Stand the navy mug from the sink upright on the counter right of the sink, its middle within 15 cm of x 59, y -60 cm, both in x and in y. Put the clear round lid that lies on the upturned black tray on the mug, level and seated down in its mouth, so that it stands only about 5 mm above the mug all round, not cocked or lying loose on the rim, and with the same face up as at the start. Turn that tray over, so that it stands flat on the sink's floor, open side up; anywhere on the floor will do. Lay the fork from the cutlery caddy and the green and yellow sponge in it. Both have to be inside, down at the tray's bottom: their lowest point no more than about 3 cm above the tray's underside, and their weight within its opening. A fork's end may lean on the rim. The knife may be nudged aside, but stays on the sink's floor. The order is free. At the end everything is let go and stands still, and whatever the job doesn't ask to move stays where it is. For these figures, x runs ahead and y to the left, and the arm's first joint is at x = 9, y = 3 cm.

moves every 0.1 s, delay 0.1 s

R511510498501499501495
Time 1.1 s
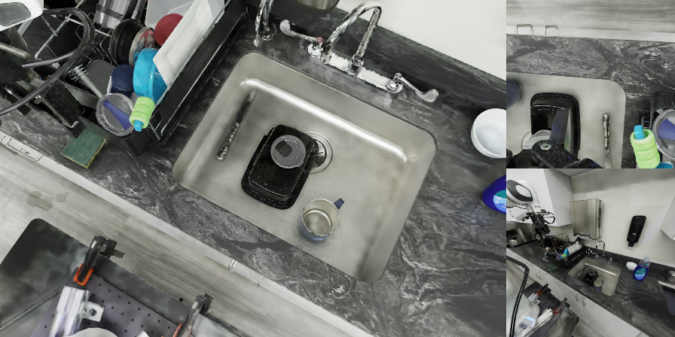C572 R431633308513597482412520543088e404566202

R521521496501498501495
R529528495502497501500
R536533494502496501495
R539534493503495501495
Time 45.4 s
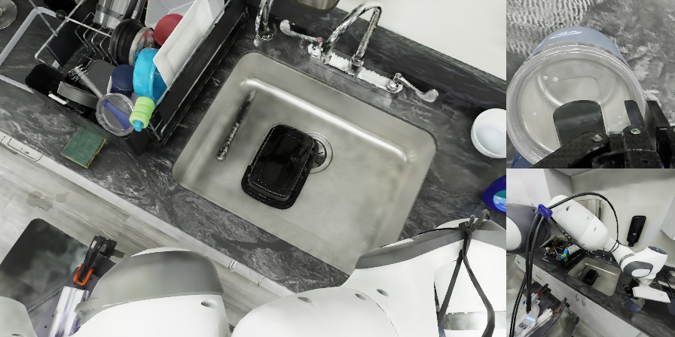C572 R587708247495600499401496514008e481594235

R502499500
R502495500
R502491500
R503491500
R504491500
R504493500
R504495500
R503497500
R504499500
R504499500
R504499500
R504499500
R503499500
R503499500
R502499500
R502499500
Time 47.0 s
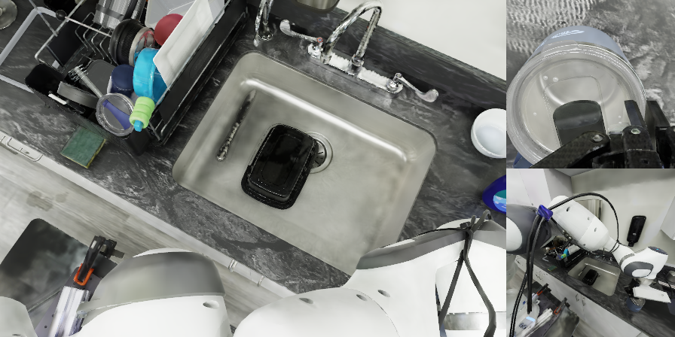C572 R587708248496600500401496514008e482594234

hold
hold
hold
hold
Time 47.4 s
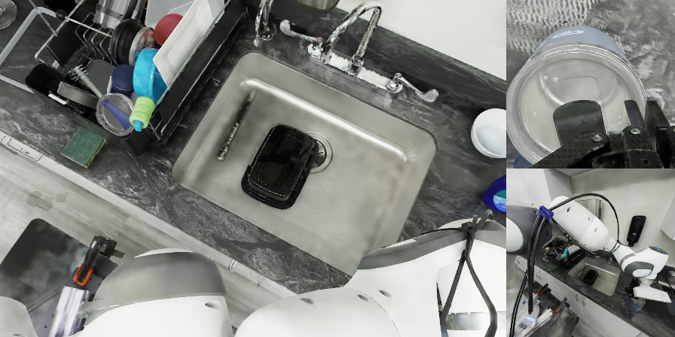C572 R588708248495600500401496514008e482595234

hold
hold
hold
R499499500500500500514
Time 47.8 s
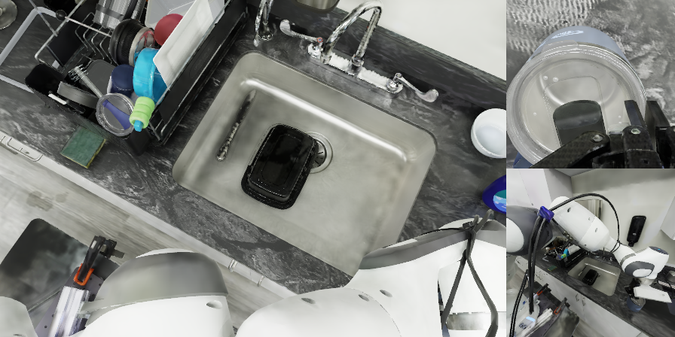C572 R588708248495600500401495514008e482595234

R499499500500500500513
R499499500500500500513
R500499499500500500505
hold
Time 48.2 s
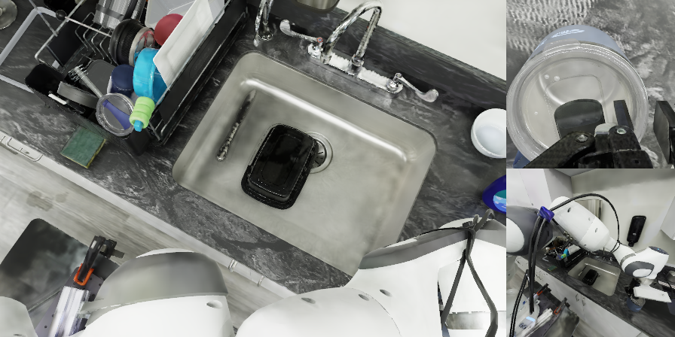C572 R588708248495600500401495514021e482595234

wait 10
R499484500
R499469500
R491453509
R482442516
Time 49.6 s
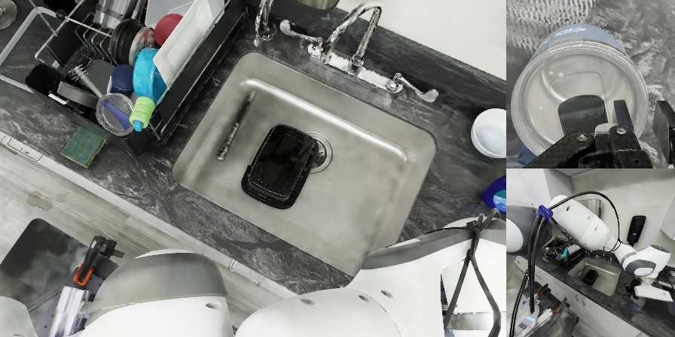C572 R588704248495600500401495513021e481593234

R471456526
R463475532
R456494535
R462504524
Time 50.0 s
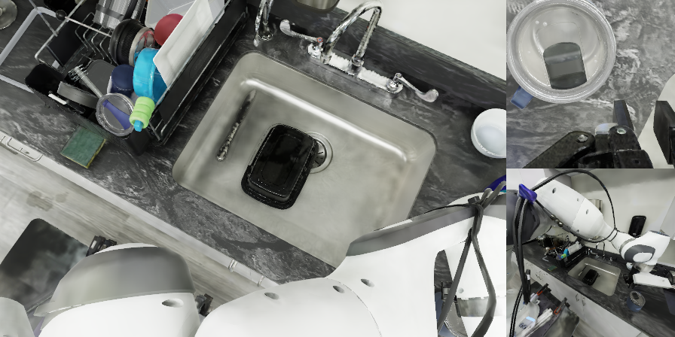C572 R582692257494600501401494512021e475587235

R464507523498502499500
R466507523498502498500
R463507527498502497500
R470504521498502497500
